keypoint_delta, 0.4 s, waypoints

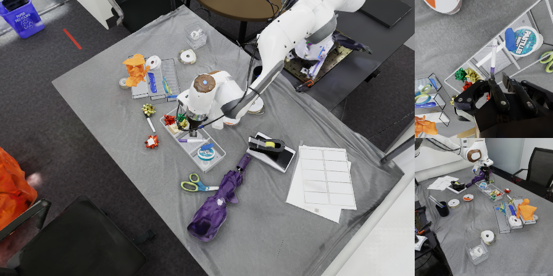R -67 1015 540, -17 99 2, -2 2 -100, 25. Camera 1129, 0 89 45, 100 0 0

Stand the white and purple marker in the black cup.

R496570500502501494502500503
